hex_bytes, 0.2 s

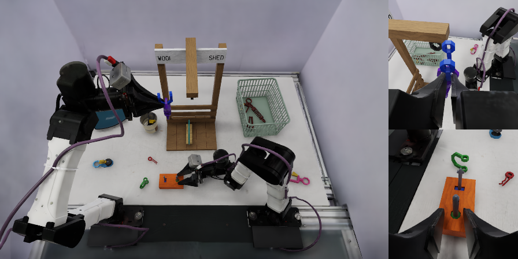R -47 899 304, -98 13 -16, -16 -1 99, 26. L -89 494 377, 98 3 18, 18 1 -98, 6. Camera 956, 1 86 51, 100 -1 0

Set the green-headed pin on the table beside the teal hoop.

806801804800800800ADD800800800800800800FFF
